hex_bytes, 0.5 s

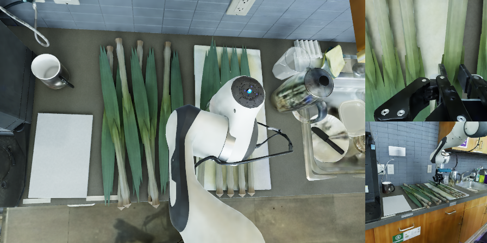R 185 784 135, -1 100 -2, -100 -1 8, 23. Camera 998, 14 97 18, 99 -14 0

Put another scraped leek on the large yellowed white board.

80D7C08DC7F5801799FFD
